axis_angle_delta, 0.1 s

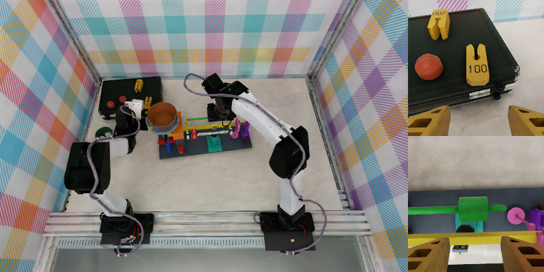R 377 -53 176, 34 7 -94, 12 -99 -3, 43. L 451 281 103, 89 -11 -45, -14 -99 -2, 48. Camera -163 1 960, 50 1 -87, -1 -100 -1

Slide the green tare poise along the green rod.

right position: 0.0 0.0 0.0; rotation: 0.39 -0.92 -0.08 0.1; gripper: 4.3
left position: 1.0 -0.2 -0.2; rotation: -0.28 -0.69 0.66 3.6; gripper: 4.8
